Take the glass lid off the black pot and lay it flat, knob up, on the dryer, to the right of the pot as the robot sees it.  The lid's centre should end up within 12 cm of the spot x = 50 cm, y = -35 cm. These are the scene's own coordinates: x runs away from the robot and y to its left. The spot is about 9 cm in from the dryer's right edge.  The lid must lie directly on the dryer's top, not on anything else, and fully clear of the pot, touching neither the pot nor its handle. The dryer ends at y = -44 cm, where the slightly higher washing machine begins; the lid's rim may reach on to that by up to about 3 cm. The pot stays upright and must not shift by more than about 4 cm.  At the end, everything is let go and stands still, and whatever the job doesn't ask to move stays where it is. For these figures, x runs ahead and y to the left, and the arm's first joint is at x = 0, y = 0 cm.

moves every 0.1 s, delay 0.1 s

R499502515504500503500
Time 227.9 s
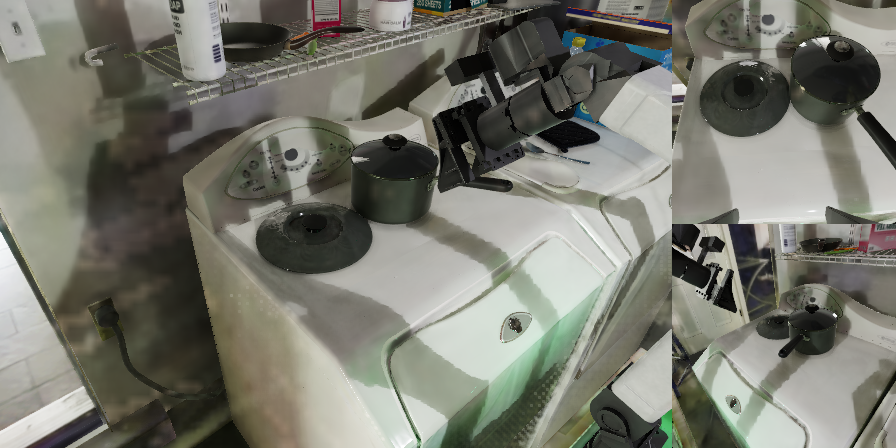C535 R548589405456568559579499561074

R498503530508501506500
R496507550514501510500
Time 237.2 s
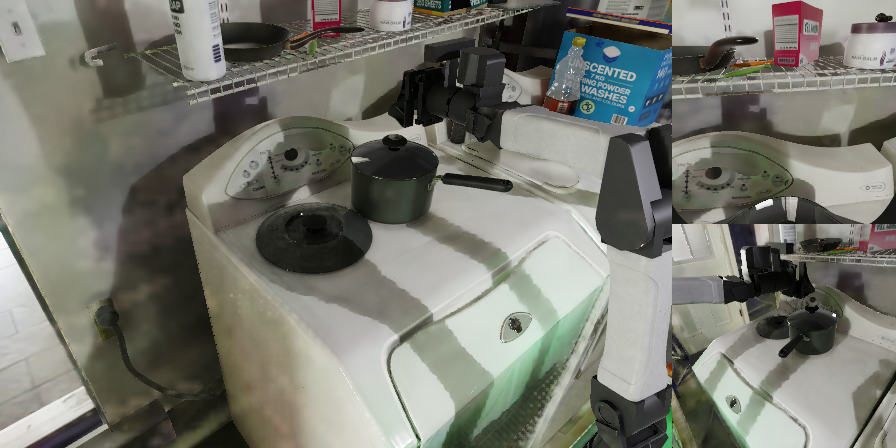C535 R533585468445508583583500555066

R516534480497499498500
R511538486496499498500
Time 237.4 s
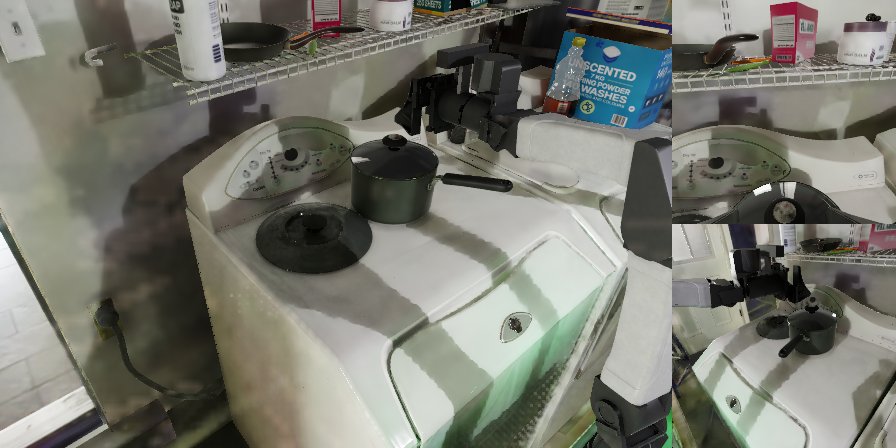C535 R537587463446508584584500554075

R505527493497498499500
R502515496
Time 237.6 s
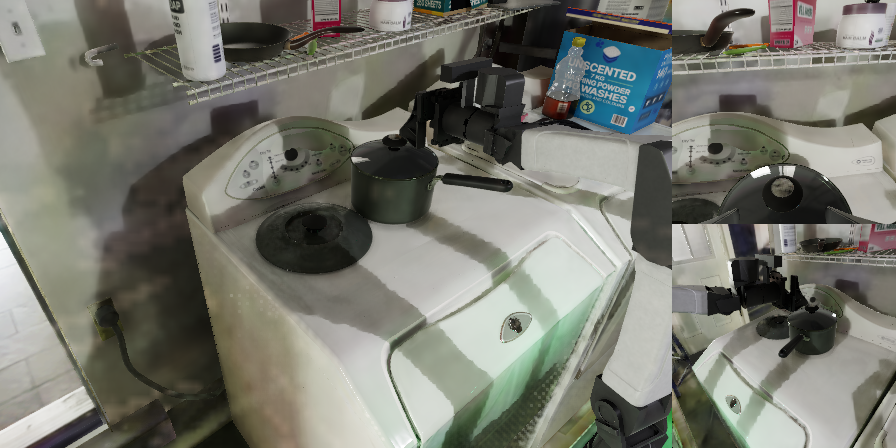C535 R539593461446512583584500554074

R500503499
hold
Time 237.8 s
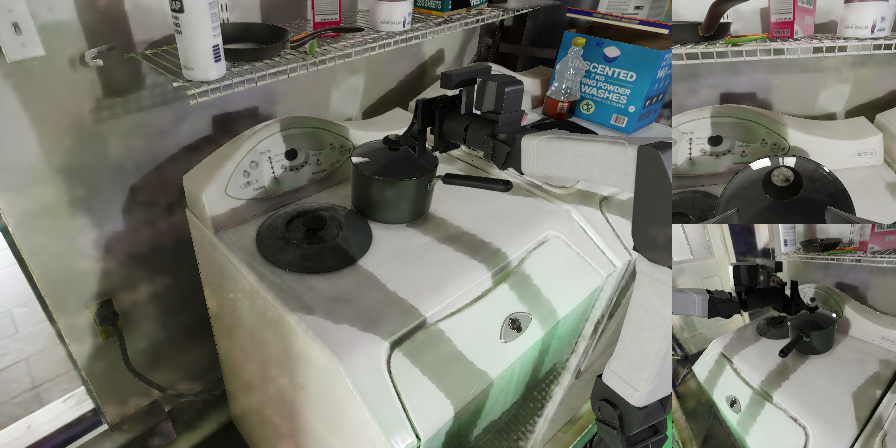C535 R540595460446512583584501555074

R500504499
R500506499
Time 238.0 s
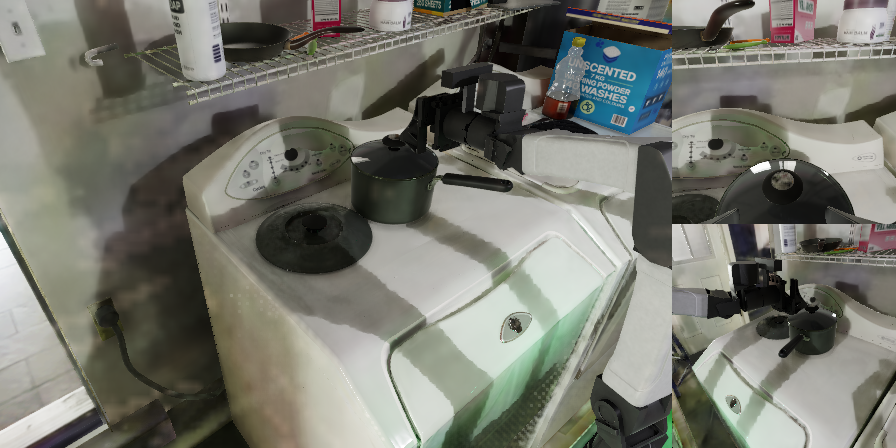C535 R540594460445511583584500555074

R500506499
R500506499
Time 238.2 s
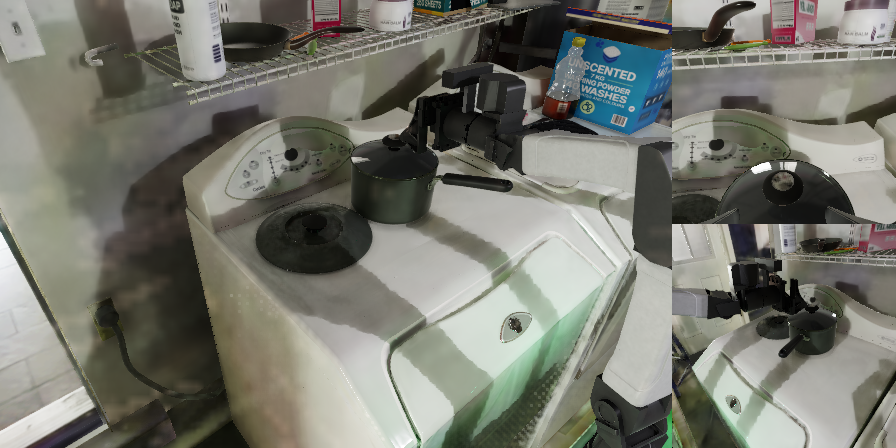C535 R540594460445511583583501555074

R500504499
R500503499
